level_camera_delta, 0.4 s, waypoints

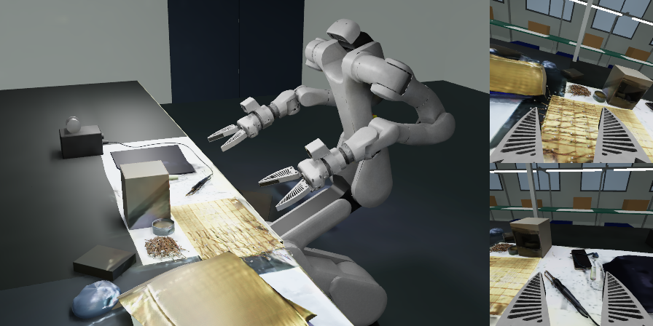R -104 663 2037, -83 37 -41, -45 -2 89, 109. L 77 660 1537, -88 40 -27, -38 -24 90, 110. Camera 816, 0 34 94, 100 0 0

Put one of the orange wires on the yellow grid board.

R464547470503456496475 L440521482482537485480
